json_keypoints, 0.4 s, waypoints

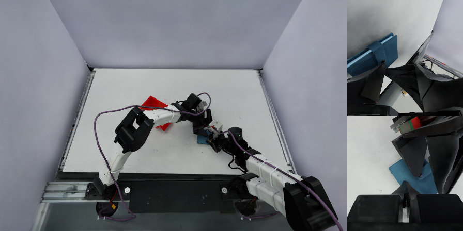R 232 -166 34, 58 61 -54, 73 -68 1, 0. L 271 -179 57, -13 -79 -60, -1 -61 80, 59. Camera -110 8 857, 51 0 -86, 0 -100 0
{"right": {"points": [162.9, -238.9, 99.8, 224.8, -158.9, 34.4, 239.4, -172.5, 34.6]}, "left": {"points": [286.1, -84.2, 128.7, 270.2, -202.8, 88.1, 270.9, -154.8, 25.0]}}

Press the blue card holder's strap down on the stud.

{"right": {"points": [160.2, -239.5, 96.5, 221.6, -161.8, 28.0, 236.0, -175.7, 28.1]}, "left": {"points": [291.4, -86.0, 134.5, 278.3, -206.5, 98.5, 281.9, -161.0, 33.1]}}
